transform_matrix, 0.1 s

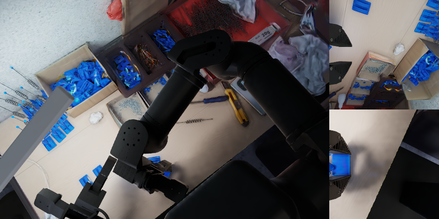R 172 18 20, -18 -24 -95, -42 90 -14, 40. L 298 122 132, 39 -55 -74, 18 -74 65, 29. Camera 173 17 943, 18 -15 -97, -63 -78 0
right matrix: -0.889 -0.420 -0.184 0.172 -0.375 0.896 -0.236 0.018 0.264 -0.141 -0.954 0.020; gripper: 0.040
left matrix: 0.901 0.182 0.394 0.298 0.390 -0.739 -0.550 0.122 0.191 0.649 -0.737 0.132; gripper: 0.029

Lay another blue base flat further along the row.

right matrix: -0.890 -0.426 -0.161 0.170 -0.392 0.897 -0.201 0.015 0.230 -0.116 -0.966 0.038; gripper: 0.035
left matrix: 0.888 0.290 0.356 0.295 0.459 -0.547 -0.700 0.108 -0.008 0.786 -0.619 0.156; gripper: 0.030
